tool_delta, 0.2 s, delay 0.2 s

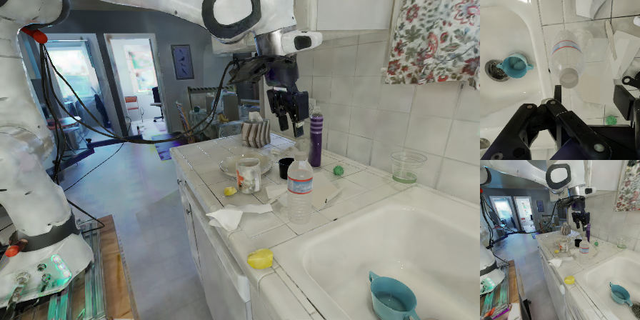R 114 152 552, 19 98 6, -34 1 94, 62. Camera 614, -3 37 93, 100 7 0

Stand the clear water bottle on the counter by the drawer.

R486490502499499499499
